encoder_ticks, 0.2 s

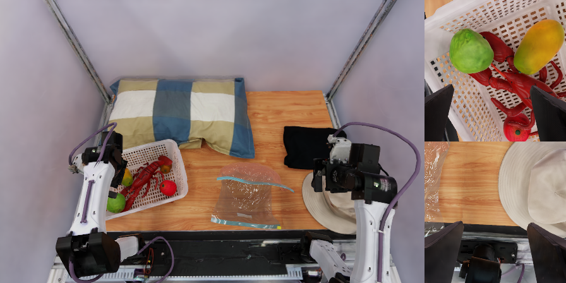R joints -12 57 73 -76 -8 -13, 189 -331 237, 52 2 -85, 5 -100 0, 74. L joints 7 76 69 -77 -30 -74, 214 386 166, 4 50 -87, 99 -11 -2, 84. Camera -87 32 985, 50 0 -87, -1 -100 -1
1913,2695,2877,1189,1958,1904,74,2126,2909,2834,1178,1711,1201,84

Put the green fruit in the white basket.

1913,2695,2877,1189,1958,1904,75,2093,2861,2845,1172,1712,1347,85
